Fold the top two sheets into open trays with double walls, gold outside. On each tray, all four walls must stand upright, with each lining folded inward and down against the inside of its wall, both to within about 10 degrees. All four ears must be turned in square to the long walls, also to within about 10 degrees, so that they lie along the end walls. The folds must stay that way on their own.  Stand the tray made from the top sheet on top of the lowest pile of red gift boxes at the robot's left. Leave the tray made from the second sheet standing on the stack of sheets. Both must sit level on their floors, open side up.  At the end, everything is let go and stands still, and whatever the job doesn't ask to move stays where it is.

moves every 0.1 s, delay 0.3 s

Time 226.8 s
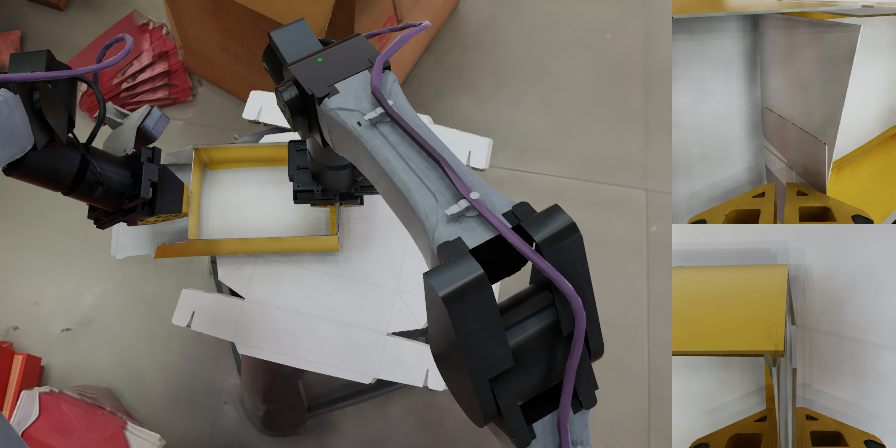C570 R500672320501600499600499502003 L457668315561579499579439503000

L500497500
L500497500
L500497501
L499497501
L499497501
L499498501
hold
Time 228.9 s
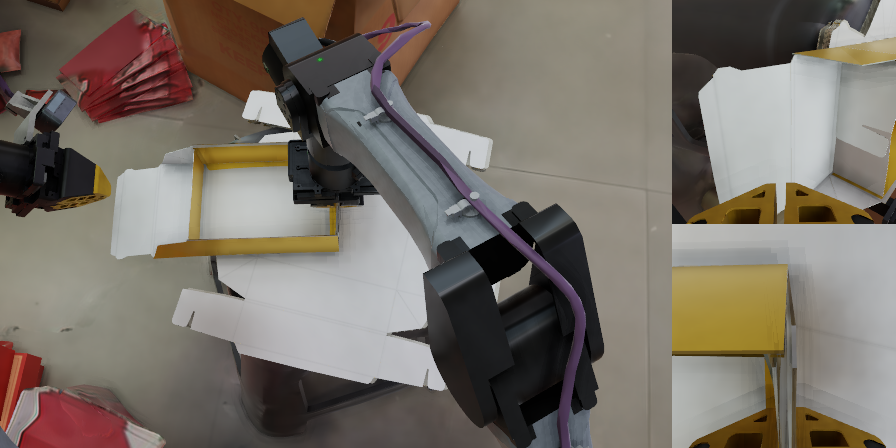C570 R500672320501600499600499502003 L430668322576565506565424500000

L496533487494503491500
L501539488495502493500
L507535489495502494500
L511530492496501495500
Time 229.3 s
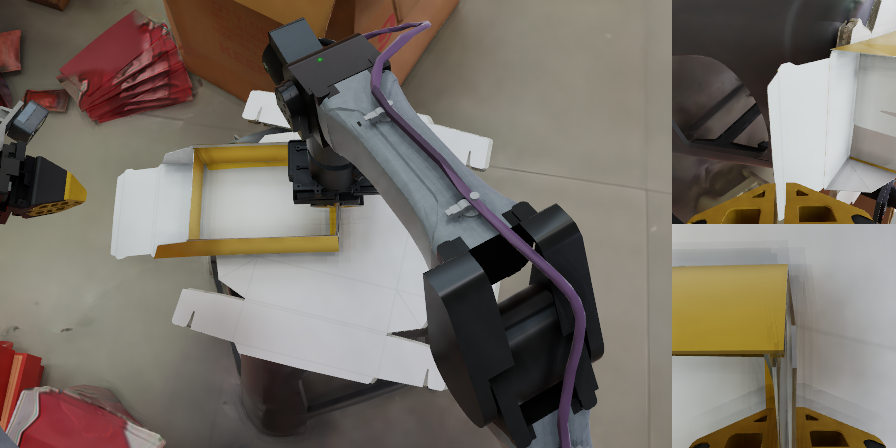C570 R500672320501600499600499502003 L424674321581558505558418499000

L517523493497501495500
L521519493496500495500
L526515495496500496500
L528510497496500496500
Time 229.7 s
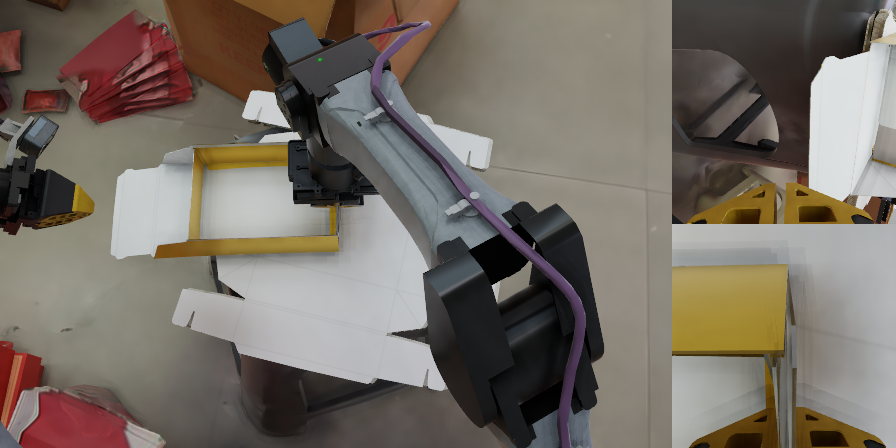C570 R500672320501600499600499502003 L425680320582556503556417500000

L517496499498499497500
L506482501
R498500501 L503472501
R498500501 L503468500499498498500
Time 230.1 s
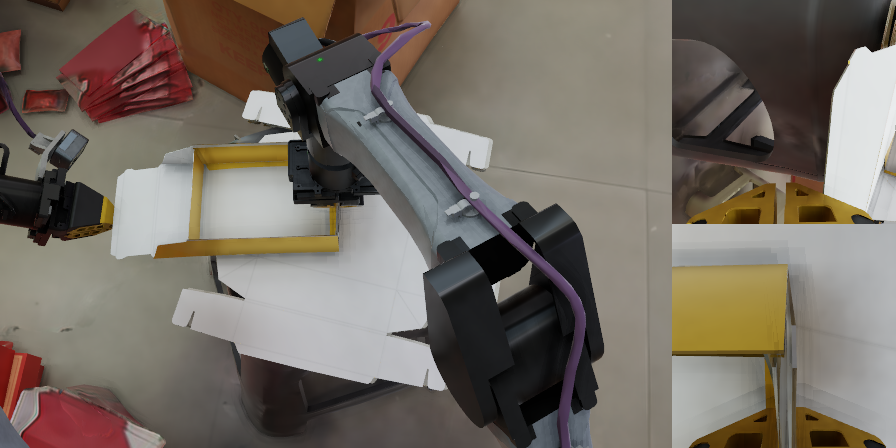C570 R501672320502600499600498502003 L432684318584555500555416501000

R498500501 L508468497497499497500
R498500501 L512469494495499495500
R498500501 L521469492493499494500
R498500501 L529469491492499494500
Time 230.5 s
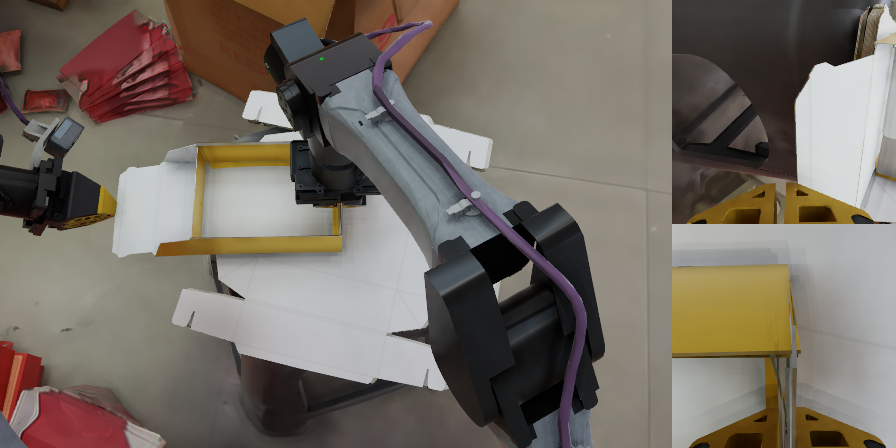C570 R501672320502600499600498502003 L431677320582557504557418497000

R498500501 L528474491492500493500
R497500501 L522483493492500494500
R498500501 L509491493493498495500
L503495491493498495500
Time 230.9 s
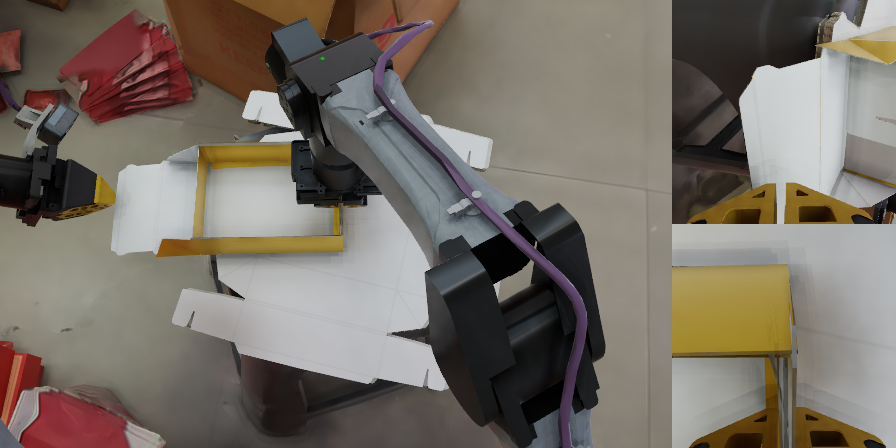C570 R501672320502600499600498502003 L436670320582557503557418496000

L502495491493498496500
L501494492494498496500
L501495493494498496500
L500496494495499497500
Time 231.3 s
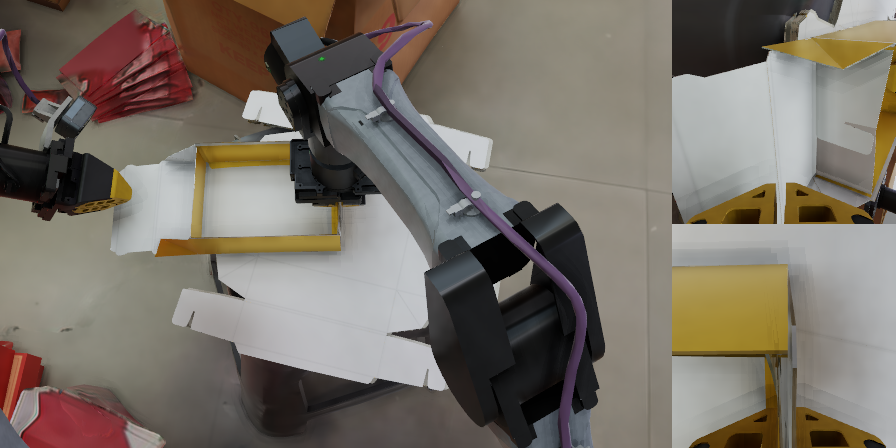C570 R501672320501600499600499502003 L439669320583556502556417497000

L500498496497499498500
L501500498
hold
hold
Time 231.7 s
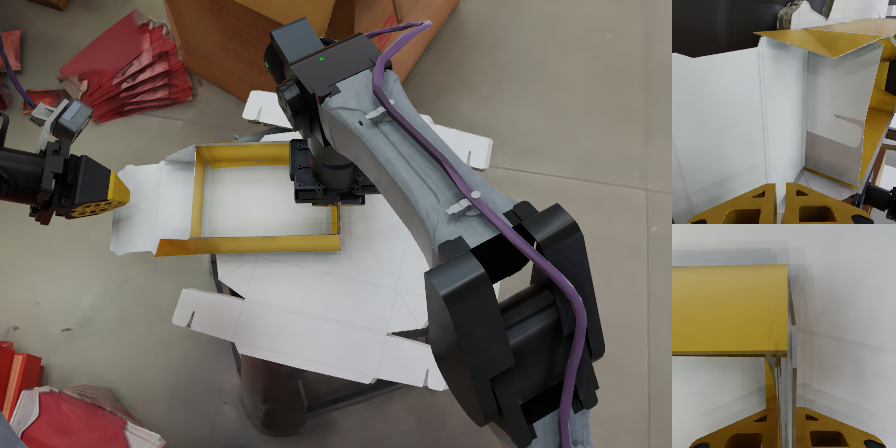C570 R501672320501600499600499502003 L439667319584554501554416502000

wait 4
L506506501
L512510501
L517514502
L519516507504501502500
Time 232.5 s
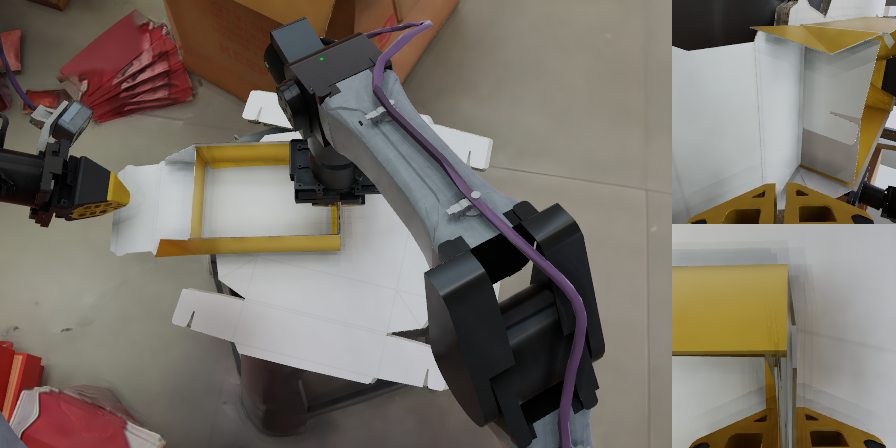C570 R501672320501600499600499502003 L439667318585553501553415503000

L521510511506501503500
L520503513507501503500
L519491514508500503500
L519482515508499503500
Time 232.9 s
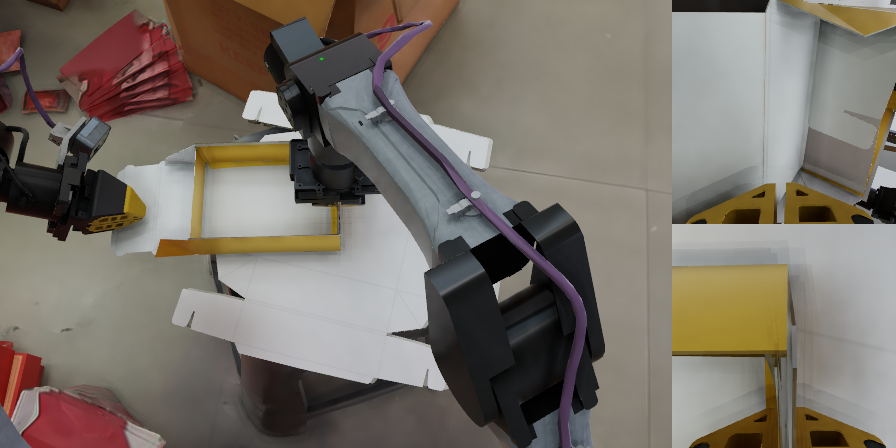C570 R501672320501600499600499502003 L445672315586551497551415508000

L521480514508499503500
L522483513508500502500
L511481512507500502500
L500476511506500502500
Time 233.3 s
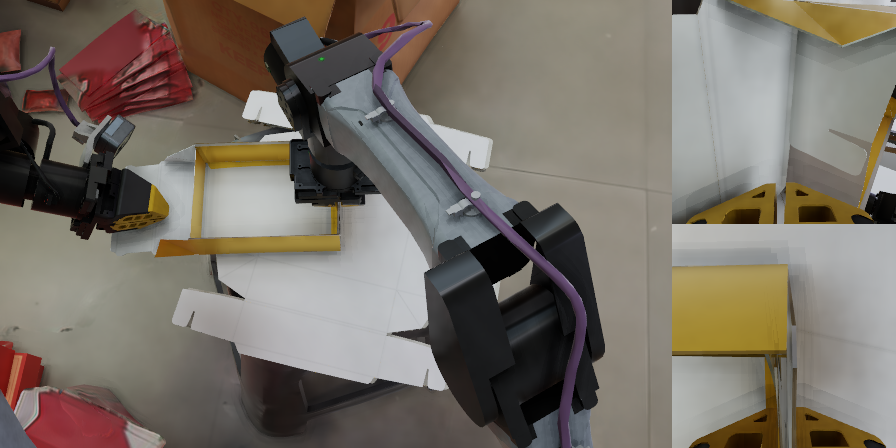C570 R501672320501600499600499502003 L451669316585552498552415508000

L493467511506499502500
L493457510506500501500
L494457509506500501500
L497461506505500501500
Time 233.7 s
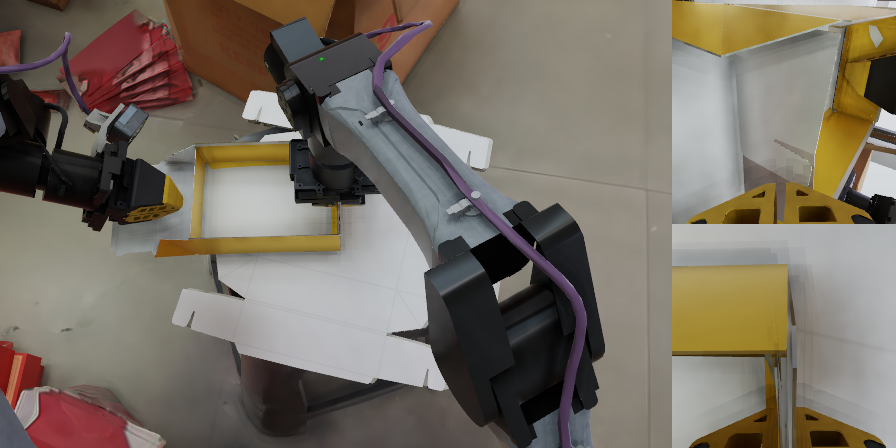C570 R501672320501600499600499502003 L455664317585553498553415506000

L501473504504501501500
L503482504503501501500
L511488506504501501500
L517491507504500501500
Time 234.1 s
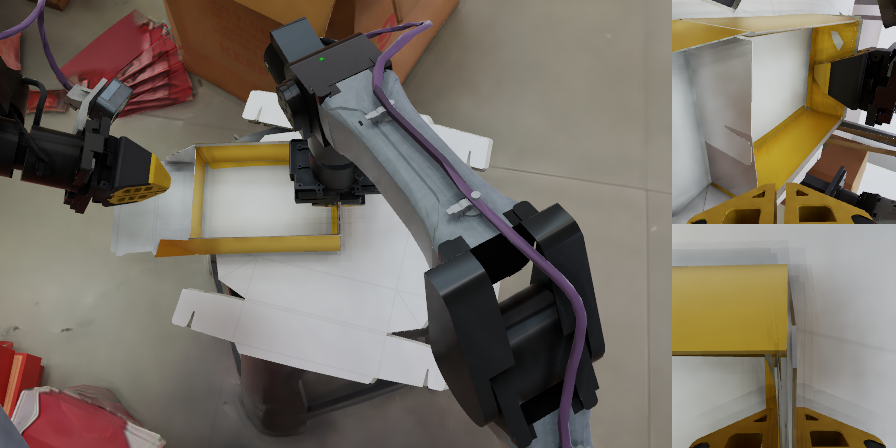C570 R501672320501600499600499502003 L454654318585553499553415505000

L523493508505500501500
L527498509506501501500
L518500511507500501500
L513504513508500501500
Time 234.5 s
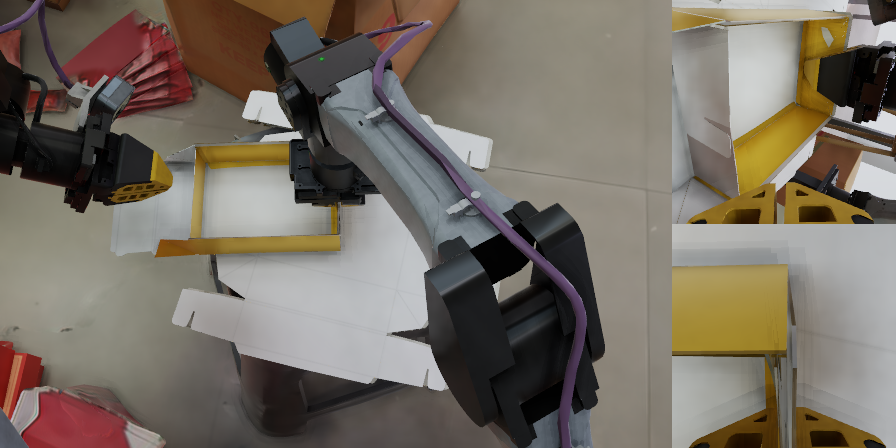C570 R501672320501600499600499502003 L457652317585553498553415508000

L510506514509499502500
L510506513509500502500
L510504513509500502500
L507503514510500501500
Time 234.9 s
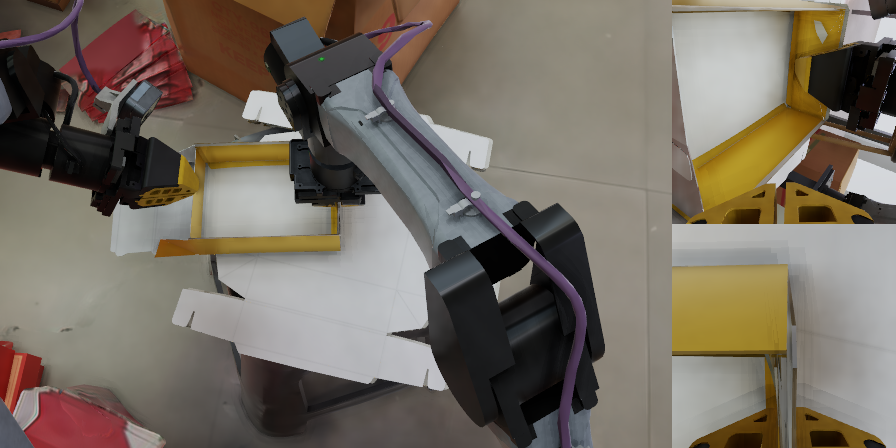C570 R501672320501600499600499502003 L462654316585553497553416510000

L506503513510500501500
L505503512510500501500
L507504512509501501500
L507504512509501501500
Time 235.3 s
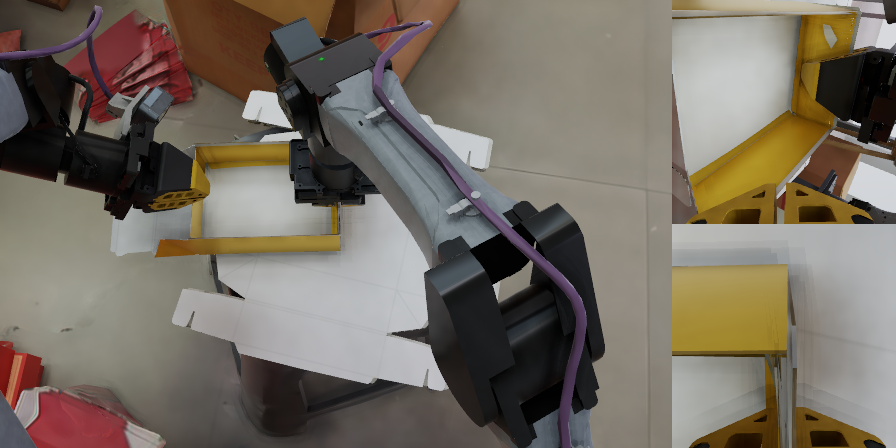C570 R501672320501600499600499502003 L465657317585553497553416510000

L505501513509501501500
L504501512509501501500
L503500511509501501500
L503499511508501501500
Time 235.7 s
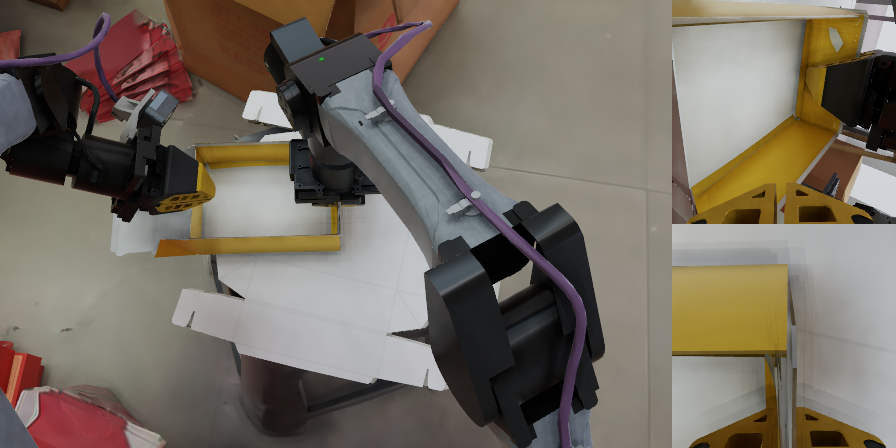C570 R501672320501600499600499502003 L466659317585553498553416510000

L503499510508501501500
L503498510508501501500
L502498509507501501500
L501498507506501500500
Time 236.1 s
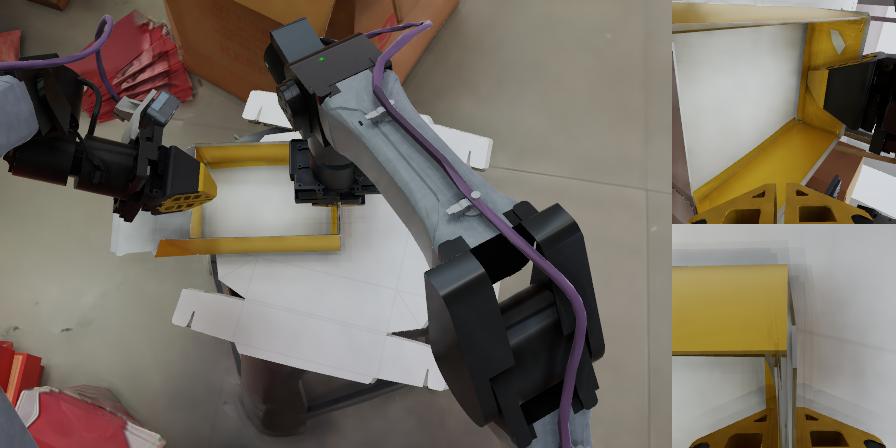C570 R501672320501600499600499502003 L466659317585553498553416509000

L500497505504500500500
L499497503
L500497502
hold
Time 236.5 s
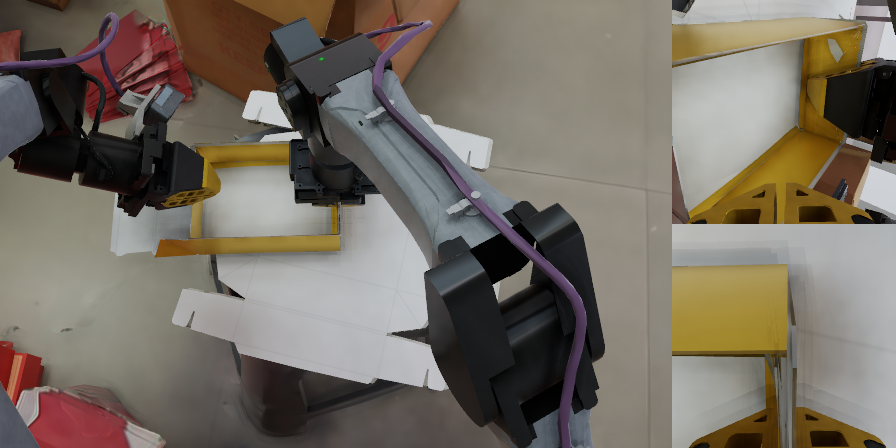C570 R501672320501600499600499502003 L467659319584554500554416504000

hold
hold
hold
L486494499
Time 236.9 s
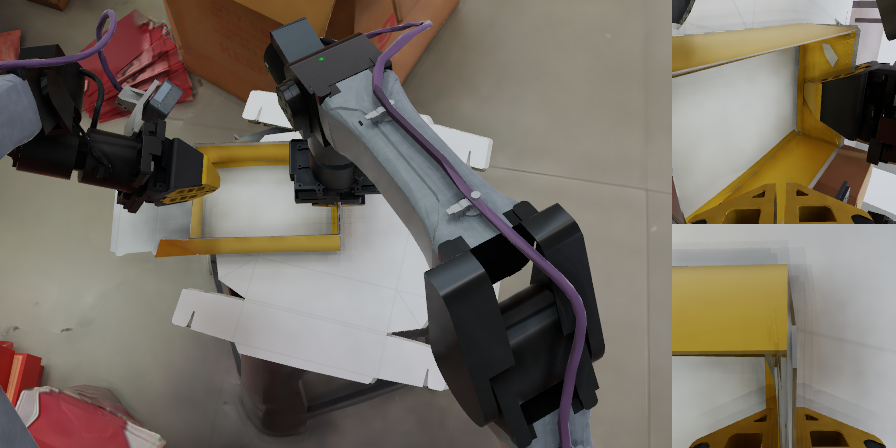C570 R501672320501600499600499502003 L467659319584554501554416503000

L472488498
L469486498
L460493496
L459505490496502500500
L471512487493503500500
L468520485491504500500
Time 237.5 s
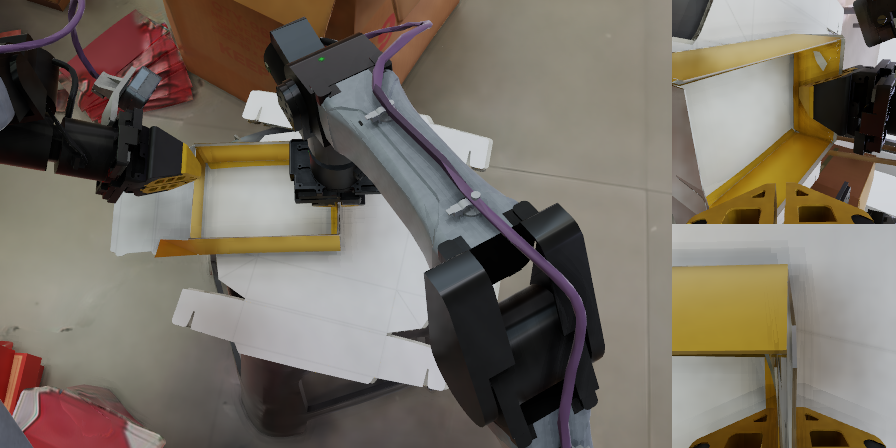C570 R501672320501600499600499502003 L459653322584553506554416499000

L465522484491504500500
L472519486492504500500
L466519485492504500500
L464519484491504500500
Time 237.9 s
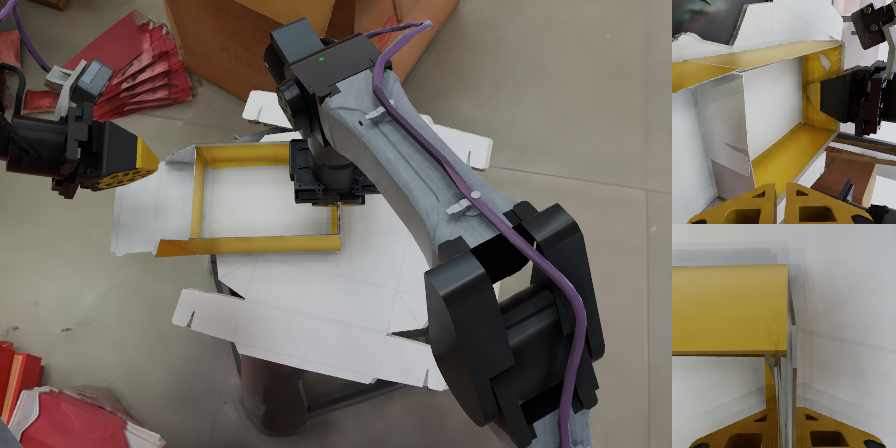C570 R501672320501600499600499502003 L449653322585553507553415498000

L472518486491504500500
L472526483493500494500
L474533481495496489500
L480531484495497489500
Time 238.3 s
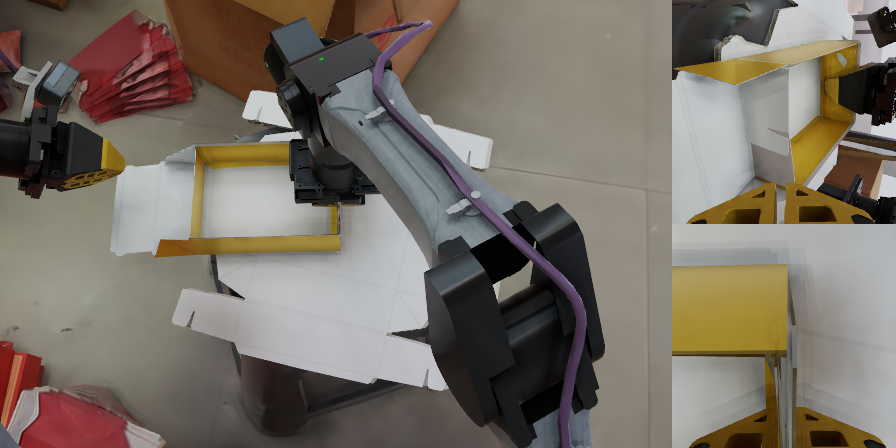C570 R501672320501600499600499502003 L438655323584554509554416497000

L478534486497494486500
L479534487500492483500
L485528488499494485500
L490535489497496488500
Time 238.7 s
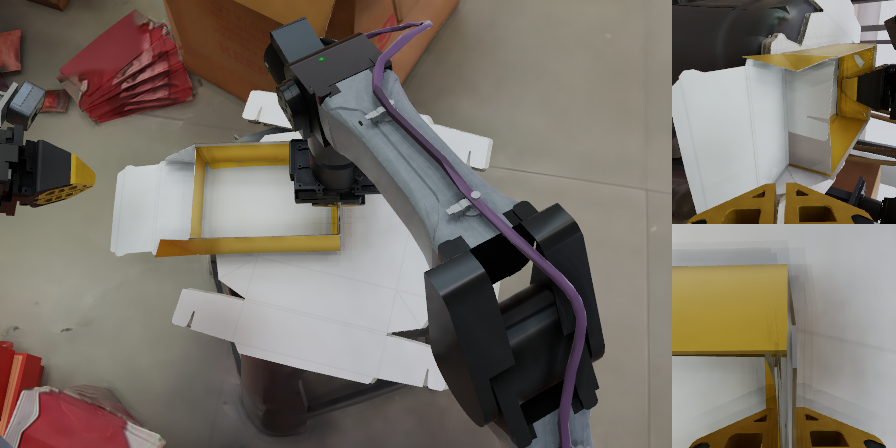C570 R501672320501600499600499502003 L429661321586549514550413498000

L494539490496499491500
L498533492495500493500
L501537492495501495500
L503536493496501496500
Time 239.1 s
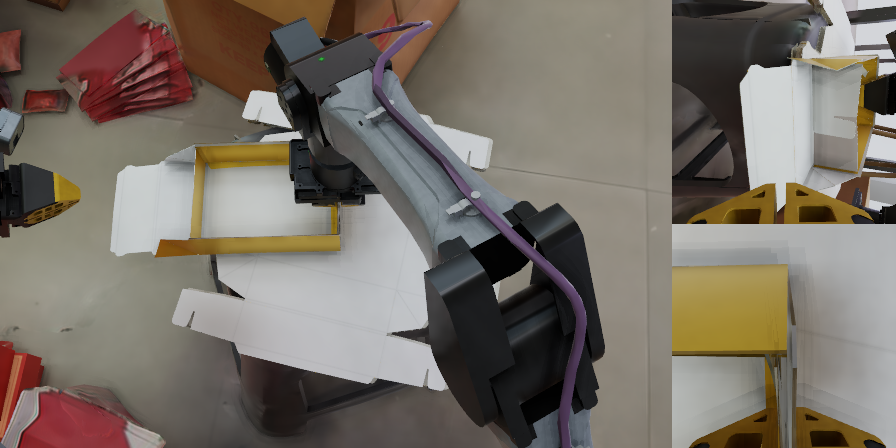C570 R501672320501600499600499502003 L424669320589541521542409498000

L503537495497501497500
L508535494497501497500
L511529495497501497500
L514523495497501497500
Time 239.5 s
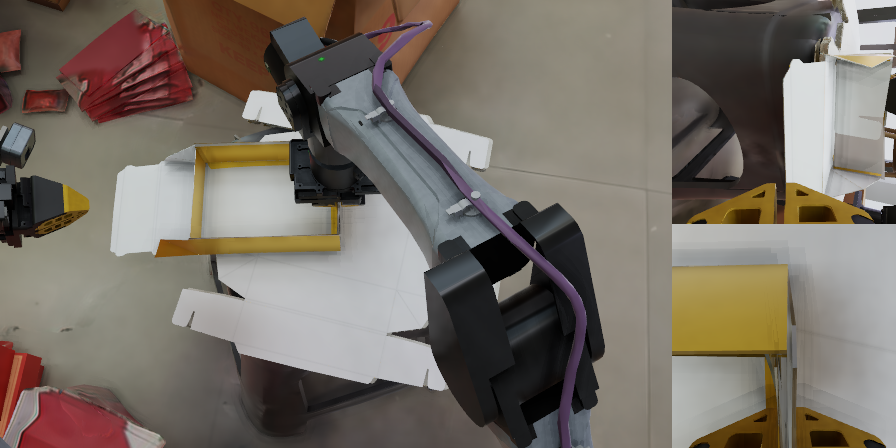C570 R501672320501600499600499502003 L424677319590539520540408500000

L514520492495501496500
L515518491494500496500
L513515491493499496500
L514513491493499496500
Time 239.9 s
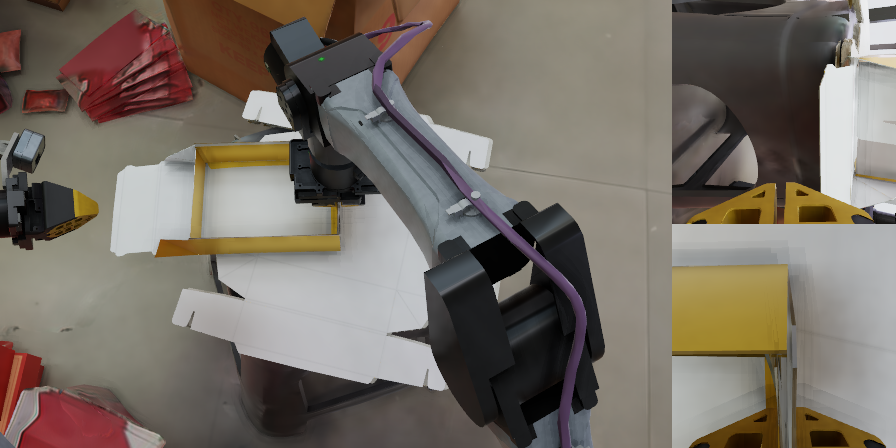C570 R501672320501600499600499502003 L426681320590539521541409497000

L513509494494500497500
L513506495495500498500
L510504496496500498500
L507502496496500498500
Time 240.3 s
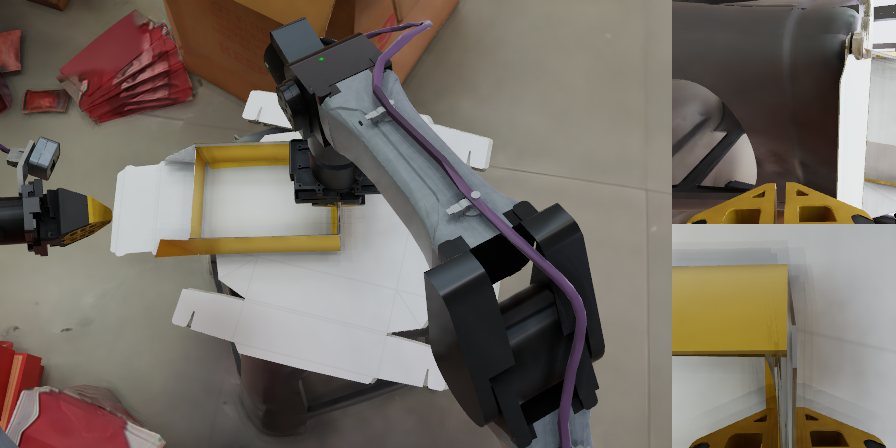C570 R501672320501600499600499502003 L429683319590538520539408499000

L503500497497500499500
L502499497497499499500
L502499496497500499500
L502499496497500498500
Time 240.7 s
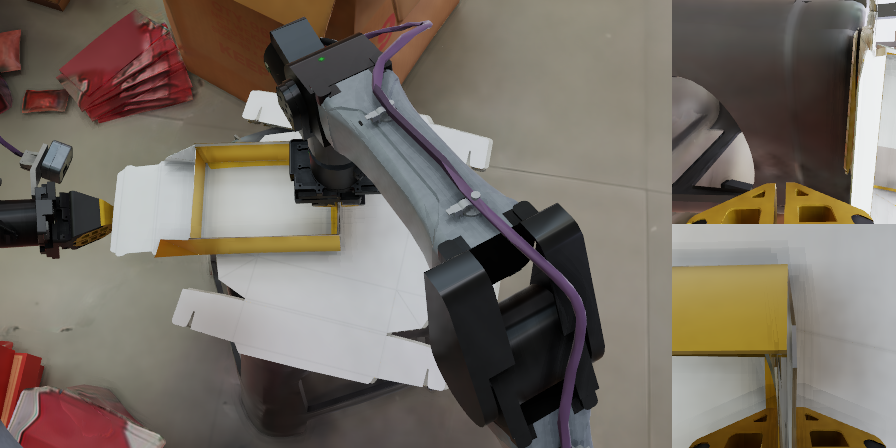C570 R501672320501600499600499502003 L432684319590538520539408500000

L501499496
L501499496
L501499496
L501499497
